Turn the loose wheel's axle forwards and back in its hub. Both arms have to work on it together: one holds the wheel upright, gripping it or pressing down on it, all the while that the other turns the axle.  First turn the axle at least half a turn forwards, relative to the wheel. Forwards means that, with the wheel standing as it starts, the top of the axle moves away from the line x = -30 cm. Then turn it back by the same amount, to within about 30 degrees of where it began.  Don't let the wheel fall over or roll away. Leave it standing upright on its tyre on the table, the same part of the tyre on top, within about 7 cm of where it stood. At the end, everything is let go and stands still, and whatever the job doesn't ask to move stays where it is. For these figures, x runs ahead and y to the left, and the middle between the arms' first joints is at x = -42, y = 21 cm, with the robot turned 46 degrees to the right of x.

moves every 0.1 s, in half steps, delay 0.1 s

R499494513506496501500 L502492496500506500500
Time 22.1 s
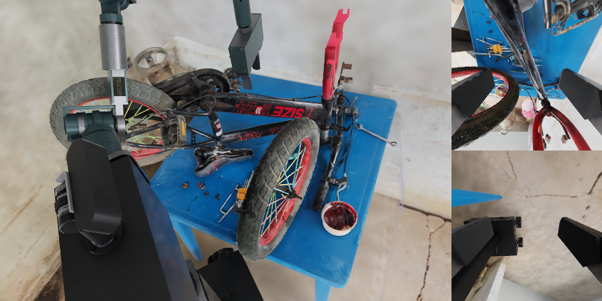C552 R562739250500600499537499407080e509723218 L489663439501600501533499594080e404587452

R502486521512490499500 L500488491499512502500
R501480538518484499500 L501480483499520502500
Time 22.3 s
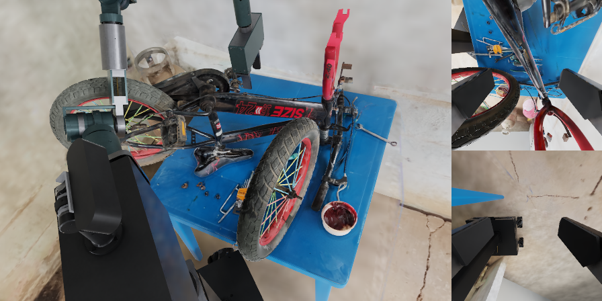C552 R562738252500600502540502408080e509723219 L489662439501600501536499593080e404586452

R500476550522480499500 L502474477500526500500
R494470567530474500492 L505470463500532500500
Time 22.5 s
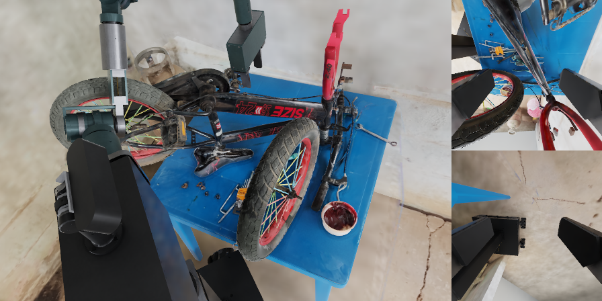C552 R561736256498599510546510412080e509723221 L490659437501600501544499590080e405586451

R491468581539470502492 L508466453499538502500
R489470585539470500494 L509470449499538502500
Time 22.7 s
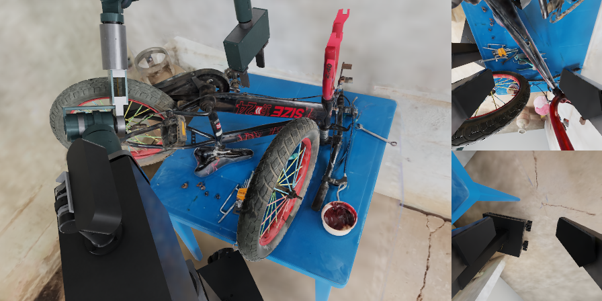C552 R559733265496597523556522420074e508723225 L490655432501600500556499583080e406585449

R488470587539470500500e496498529 L510476448502538501500
R486472588539468500495e497498527 L508480447502540501500
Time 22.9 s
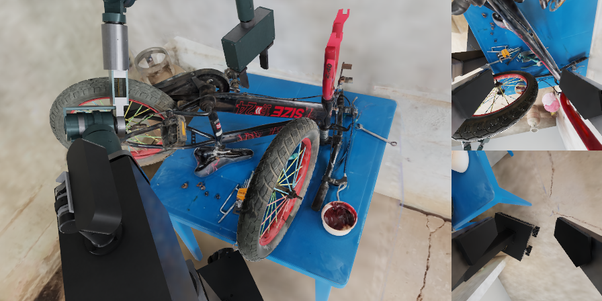C552 R557730275492592538565534432070e507723229 L492652426501600500568499574080e408584447

R484476585537468501500 L509482445499540502500
R482476586539468502495 L510486443499540502500
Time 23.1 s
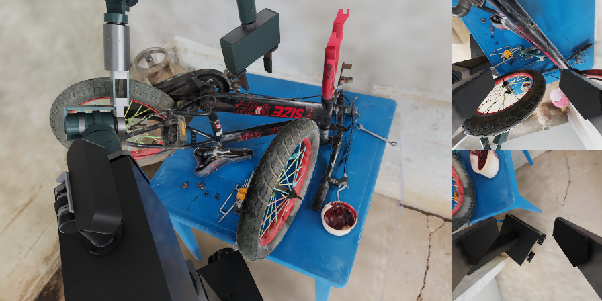C552 R555727285486585550573544447067e507723232 L493649420501600501578499562080e411583444

R482476586539468500500 L510488443500540500500
R480478585539468502495 L511490441500540500500
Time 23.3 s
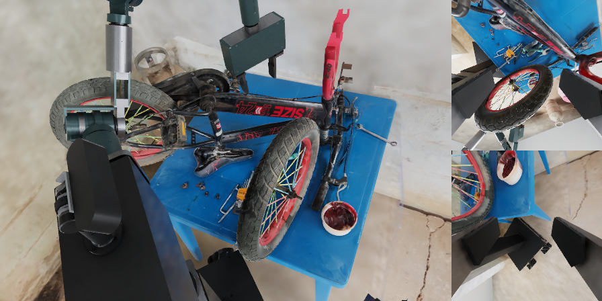C552 R553724295478576561578551464063e505723237 L494647414501600500587499549080e413582442

R480480585539468502500 L511492441501540503500
R477480586539470502495 L511496441501540503500
